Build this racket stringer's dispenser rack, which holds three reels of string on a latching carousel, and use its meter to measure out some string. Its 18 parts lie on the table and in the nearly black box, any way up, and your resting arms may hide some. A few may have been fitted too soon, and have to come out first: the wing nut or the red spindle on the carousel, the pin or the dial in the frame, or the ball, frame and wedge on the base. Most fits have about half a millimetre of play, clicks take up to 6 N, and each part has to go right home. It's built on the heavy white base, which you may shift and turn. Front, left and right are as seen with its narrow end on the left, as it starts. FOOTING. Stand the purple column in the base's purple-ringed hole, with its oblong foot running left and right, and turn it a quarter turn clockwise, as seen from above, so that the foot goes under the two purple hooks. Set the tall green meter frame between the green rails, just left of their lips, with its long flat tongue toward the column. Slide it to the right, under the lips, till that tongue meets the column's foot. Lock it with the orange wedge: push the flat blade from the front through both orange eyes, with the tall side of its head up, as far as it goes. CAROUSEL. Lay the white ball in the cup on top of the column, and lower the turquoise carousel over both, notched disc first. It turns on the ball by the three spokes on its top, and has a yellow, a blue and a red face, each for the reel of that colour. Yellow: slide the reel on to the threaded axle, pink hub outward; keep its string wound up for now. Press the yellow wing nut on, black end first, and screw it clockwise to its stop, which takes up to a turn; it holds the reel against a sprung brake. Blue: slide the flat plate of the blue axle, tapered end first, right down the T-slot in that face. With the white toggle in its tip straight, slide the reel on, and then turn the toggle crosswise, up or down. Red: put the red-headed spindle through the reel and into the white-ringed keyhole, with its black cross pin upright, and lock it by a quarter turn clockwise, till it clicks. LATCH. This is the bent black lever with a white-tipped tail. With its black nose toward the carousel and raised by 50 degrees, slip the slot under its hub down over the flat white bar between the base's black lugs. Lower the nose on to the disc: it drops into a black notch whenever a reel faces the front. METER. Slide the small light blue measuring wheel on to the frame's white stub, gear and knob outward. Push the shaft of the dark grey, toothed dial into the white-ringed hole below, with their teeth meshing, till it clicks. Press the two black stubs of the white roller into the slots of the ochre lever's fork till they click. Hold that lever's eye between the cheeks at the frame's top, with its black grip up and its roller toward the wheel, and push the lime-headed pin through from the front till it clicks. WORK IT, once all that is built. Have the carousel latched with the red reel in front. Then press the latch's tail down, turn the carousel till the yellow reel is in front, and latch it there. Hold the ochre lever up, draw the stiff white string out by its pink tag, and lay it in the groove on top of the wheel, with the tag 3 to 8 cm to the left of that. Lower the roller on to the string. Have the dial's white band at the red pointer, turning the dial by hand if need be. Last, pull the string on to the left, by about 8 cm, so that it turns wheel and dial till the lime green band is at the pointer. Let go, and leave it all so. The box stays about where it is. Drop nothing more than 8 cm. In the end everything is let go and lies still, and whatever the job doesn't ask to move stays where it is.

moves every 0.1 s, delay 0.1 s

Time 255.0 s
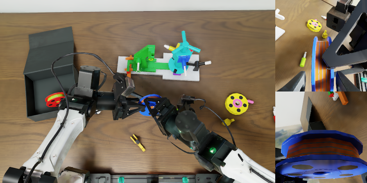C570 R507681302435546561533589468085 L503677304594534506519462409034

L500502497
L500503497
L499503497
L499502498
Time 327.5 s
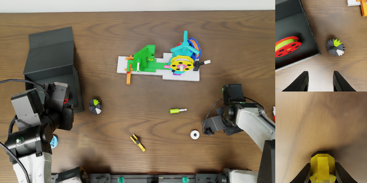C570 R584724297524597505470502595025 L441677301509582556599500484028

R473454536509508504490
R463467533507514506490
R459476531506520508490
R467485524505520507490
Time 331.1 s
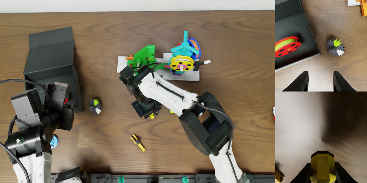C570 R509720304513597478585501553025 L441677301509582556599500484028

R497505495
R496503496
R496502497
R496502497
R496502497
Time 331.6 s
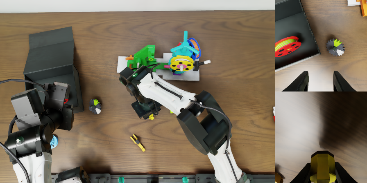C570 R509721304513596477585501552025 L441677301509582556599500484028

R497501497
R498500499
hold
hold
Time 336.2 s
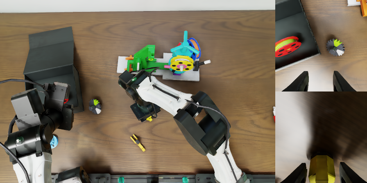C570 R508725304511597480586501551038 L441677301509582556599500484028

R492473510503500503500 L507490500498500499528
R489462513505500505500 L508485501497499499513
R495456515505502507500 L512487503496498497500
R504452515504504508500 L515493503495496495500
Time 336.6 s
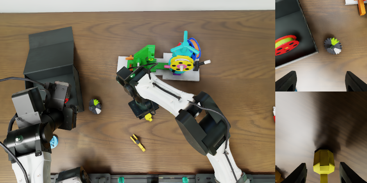C570 R506720305511598481586501552038 L443675301510583554599499483055

R508447516503505510500 L516498502494495494500
R517451515505506512500 L520500502492493493500
R525458510506506513500 L525502503491491492500
R532465504505506511500 L526503503490490492500
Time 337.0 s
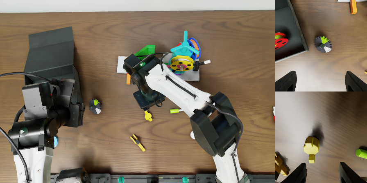C570 R511709311504599484588504547038 L449676301515587548599491485055

R536470500505505511500 L527504503489488493500
R536472499506505511500 L527504503488487493500
R537471499507505512500 L529505504488486494500
R524477498506503509500 L518502503492488496500
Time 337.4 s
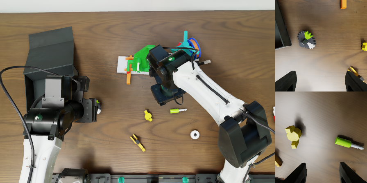C570 R523700314494599490591509540038 L459679302519591538598482493055

R523479496507502509500 L520503504492488497500
R527480493508503509500 L525504505491488498500
R536476492509504510500 L532508505489487498500
R525479494507503508500 L521505504492489499500
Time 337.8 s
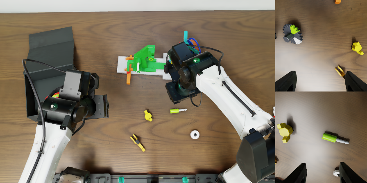C570 R531696314488599497592513538038 L466681303520593531598478502055

R524482492508502507500 L523506504492487499500
R527486489509502506500 L529508506492487500500
R536483487510504506500 L537513506490486500500
R537479487513504506500 L537516505490484502500
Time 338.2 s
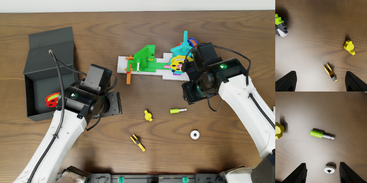C570 R543690314482598509593514533038 L477686303519596520597478514055

R536482486514503505500 L538515505490483503500
R534485484514503505500 L538515504491482504500
R532487483514503503500 L538517504492482505500
R531488482514503502500 L537519502493482506500
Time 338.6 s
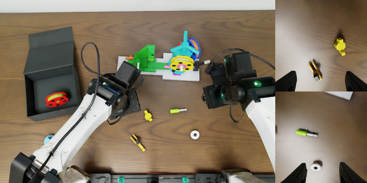C570 R557684312480595525595512528038 L490692303514599509595484528055

R529489482514502501500 L536520502493483507500
R527491483513502500500 L533523502495484507500
R522493484512501500500 L528525501497486507500
R517495486511501500500 L523524500498488507500
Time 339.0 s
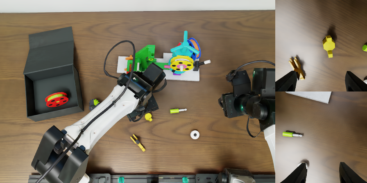C570 R568680308483590539597508524038 L500699303508600502591492540055

R512496488510500500500 L521519502500490506500
R505498491506499501500 L515511504501493504500
R502500492505499501500 L509511504502495503500
R501501493504500501500 L506512505502497502500
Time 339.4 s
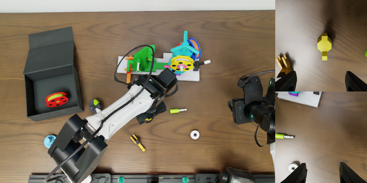C570 R575677305487586549598503521038 L506706302502600498588499548055

R502501492505500501500 L504514503502498502500
R501500493505500501500 L502515500501499503500
R501501493504500502500 L500515498500500504500
R500501494503500502500 L498517496499500504500
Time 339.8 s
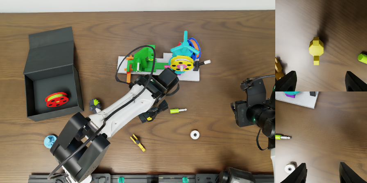C570 R577677304489584553598501520038 L508708304504600501586496551055

R500502494503500502500 L497518495499500504500
R499502494504500501500 L497518495499500504500
R498502495503499502500 L497515495499500504500
R497502496502499502500 L497512495499500504500
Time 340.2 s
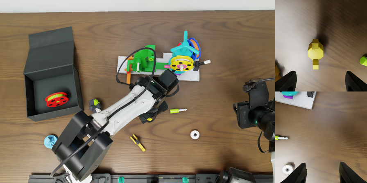C570 R578677303490583555598499519038 L509711304504600501586496551055

R496503497 L497510495499500504500
R495503497 L498509496499500504500
R495503497 L498509496499500504500
R495503496 L498508496500500504500
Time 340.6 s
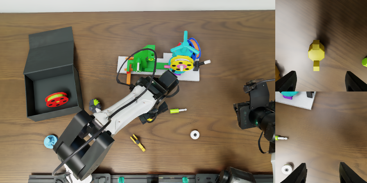C570 R578677303490583555598499519038 L508712304502600500586498551055

R496501497 L498504498
R498500498
hold
hold
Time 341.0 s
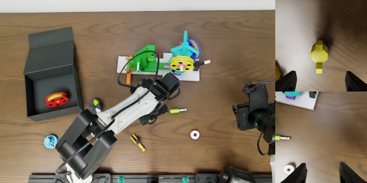C570 R577677302488582556598501520038 L508713303500600501586500551055

hold
hold
hold
L500505500
L499510500
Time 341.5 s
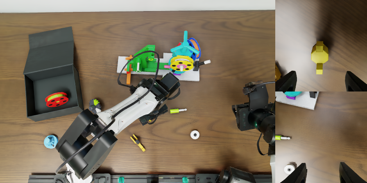C570 R577677302488582556598501520038 L508714303499600501586500551055

L498513500
L497509499
L497507500
L498507500499501500500
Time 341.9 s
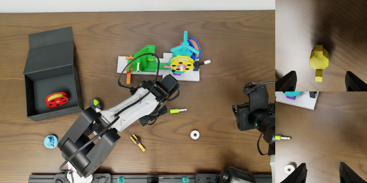C570 R577677302488582556598501520038 L508717303499600501586500551055

L497508500
L497509500
L497508501
L497505501
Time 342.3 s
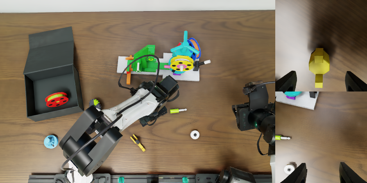C570 R577677302488582556598501520038 L508719303499600501586500551055

L497503501
L498501501
L498501501
L498501501
L498501501
hold
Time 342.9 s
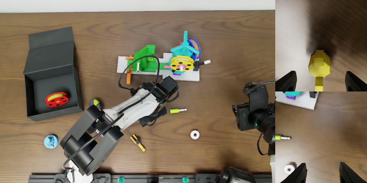C570 R577677302488582556598501520038 L508720303499600500586501551055

L499504500
L499507500
L499509500
L499509500
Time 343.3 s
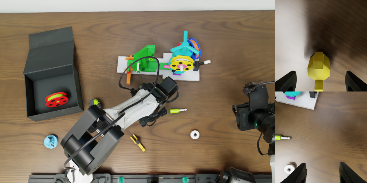C570 R577677302488582556598501520038 L508721303499600501587500549055

L499508500
L499507500
L499504500
L499502500
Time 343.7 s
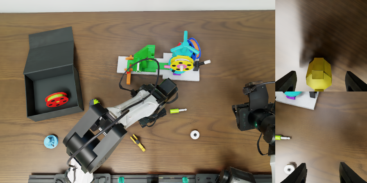C570 R577677302488582556598501520038 L508725303499600500587501549055

hold
hold
L500500501500500499460
L500500501500500499460
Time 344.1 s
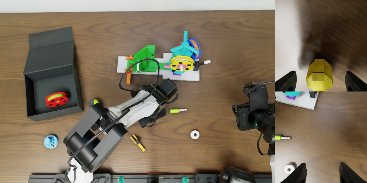C570 R577677302488582556598501520038 L508725303499600500587501549055

L500500500500500499466
L500499500500499499477
L499499500500499499477
L500499500500500499477
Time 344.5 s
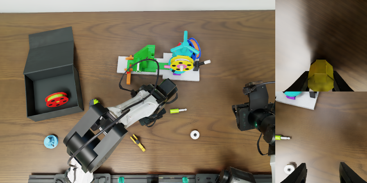C570 R577677302488582556598501520038 L508725303499600500587501549024

hold
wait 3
L506479504503501499490
L513458508507503498490
L523449518513505495490
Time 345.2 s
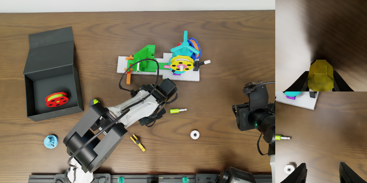C570 R577677302488582556598501520038 L507724302498600499587502549024

L532444531521507491490
L529470528522509495490
L522497523521510499490
L522505525523510500490
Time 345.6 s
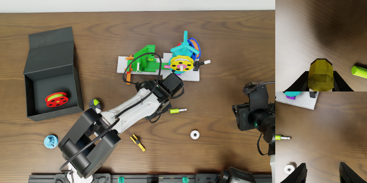C570 R577677302488582556598501520038 L514715310505599515589489544024

L519509524523509502490
L521507524523508502490
L521504523524507502490
L521501521524506502490
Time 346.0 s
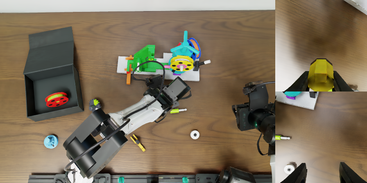C570 R577677302488582556598501520038 L523718320513591539591474531024

L521498520524505502490
L519496518524503501490
L518494516524502501490
L515491513524500500490
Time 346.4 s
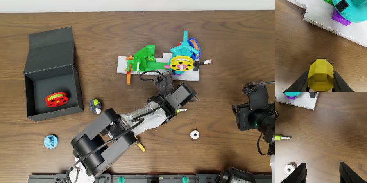C570 R577677302488582556598501520038 L532717328520577560590461518024

L514489511524499500490
L512486508523498499490
L510485506523496499490
L508483501522495498490
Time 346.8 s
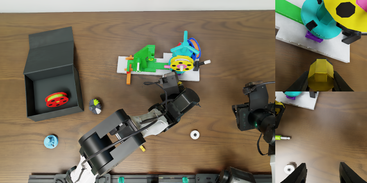C570 R577677302488582556598501520038 L538713333525559577587452508024

L506482496522494498490
L502481491521492497490
L500480488521491496490
L495480485519489495490
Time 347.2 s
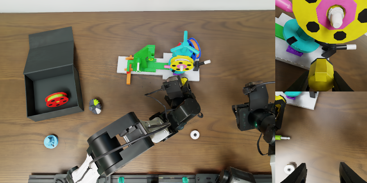C570 R577677302488582556598501520038 L542705333527532591581441497024

L491481482518487495490
L486482483516486493490
L483483484514485492490
L486492494508488497490
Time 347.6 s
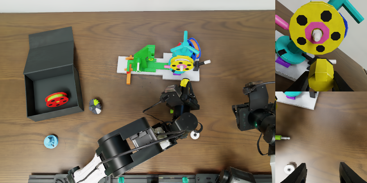C570 R577677302488582556598501520038 L541696329519507598571431491024

L491498502503492501490
L496500507502495502490
L500496508502497499490
L502496509
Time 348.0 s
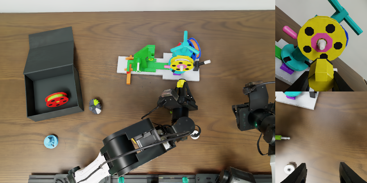C570 R577677302488582556598501520038 L538695329513502599571430493024

L503493511502498498490
L504491512502499497490
L505492510502499498490
L506492507
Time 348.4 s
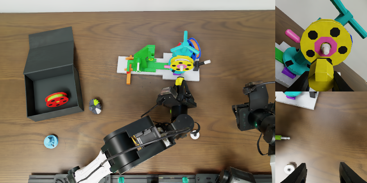C570 R577677302488582556598501520038 L536696331510502599572431494024

L507493504
L507493503
L506493503
L506493503
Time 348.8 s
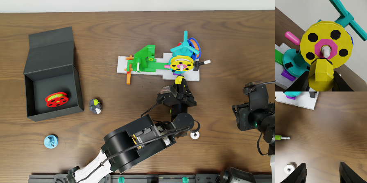C570 R577677302488582556598501520038 L536695332509502600572430494024

L505495502
L503498501
hold
hold
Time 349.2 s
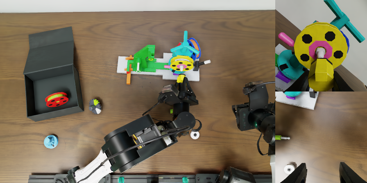C570 R577677302488582556598501520038 L538694333509500600571430494024

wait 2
L500500503
L499501505502499500490
L499502508
L498504509502499501490
L499502506
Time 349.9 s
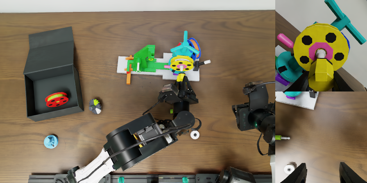C570 R577677302488582556598501520038 L537694335508499600570429493024

L500500503
hold
L502499500
hold
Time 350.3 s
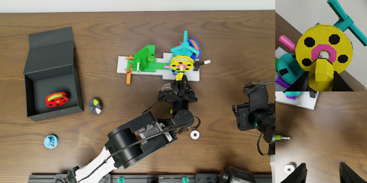C570 R577677302488582556598501520038 L537695336507498600571430493024

hold
hold
hold
hold
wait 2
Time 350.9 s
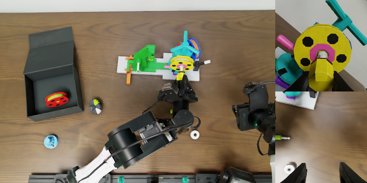C570 R577677302488582556598501520038 L537695336508498600571430493024

L500499502
L500499504
L500499509
L500500512
L499501514
L499502515
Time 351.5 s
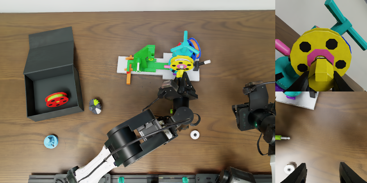C570 R577677302488582556598501520038 L537694339508497600570429492024

L505501506
L508502498499502501490
L509502495499502501490
L508502494
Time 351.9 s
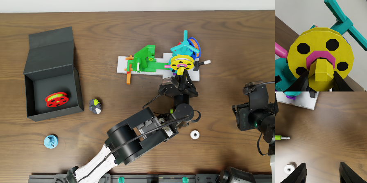C570 R577677302488582556598501520038 L538694341509497600570429492024

L504502497
L501502500499500501490
L499502502
L497502503499499501490
L497502504
L497502504
L497502503
L497501503
L498501502
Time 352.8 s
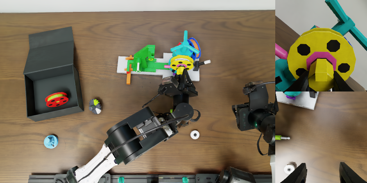C570 R577677302488582556598501520038 L538694341509497600570429492024

hold
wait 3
L495500499500500508490
L491500497500500517490
L491501497501500524490
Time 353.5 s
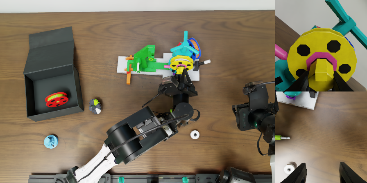C570 R577677302488582556598501520038 L538694342509498600572431492024

L491500498502500529490
L492500498502499531490
L492500498503499532490
L492500498503499531490
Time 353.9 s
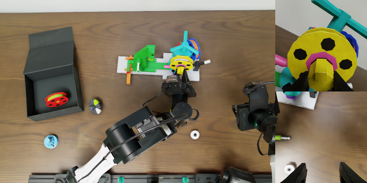C570 R577677302488582556598501520038 L537695342510498599587451490024

L491500498503499531490
L491500498503499531490
L492500498503499531490
L492500498503499531490
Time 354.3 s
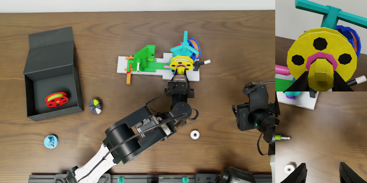C570 R577677302488582556598501520038 L537695342511498599596474489024

L492500498503499531490
L492500498504499531490
L492499498504499531490
L492499498503499531490
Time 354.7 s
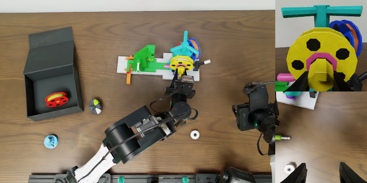C570 R577677302488582556598501520038 L537695342511498599599503489024

L492499497503498531490
L492499497503499531490
L492499498503499531490
L493499498503499531490
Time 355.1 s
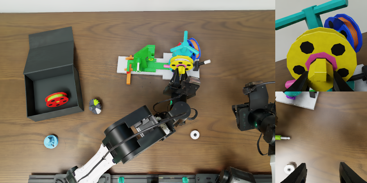C570 R577677302488582556598501520038 L536695342512498599593534490024

L493499497503499531490
L493499497503499531490
L493499497503499531490
L493499497503499531490
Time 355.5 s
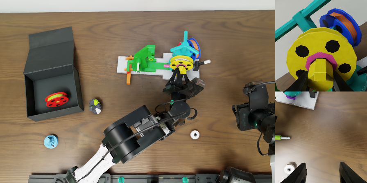C570 R577677302488582556598501520038 L536694342512498599580559492024

L493499497503499531490
L493499497503499531490
L493499497503499531490
L494499497503499531490
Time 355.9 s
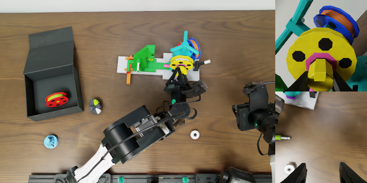C570 R577677302488582556598501520038 L536694342512498599563578494024

L494499498503499531490
L494499497503499531490
L494499498503499531490
L494499498503499531490
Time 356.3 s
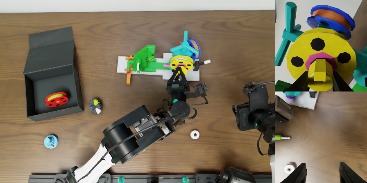C570 R577677302488582556598501520038 L536694342512498599538592497024

L494499497503499531490
L494499497503499531490
L494499497503499531490
L494499498502499531490
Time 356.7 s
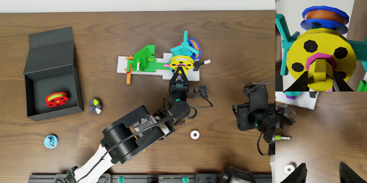C570 R577677302488582556598501520038 L536694342512499599507600501024

L494499498502499531490
L498490500504499528490
L501481502506498525490
L501485502505498518490
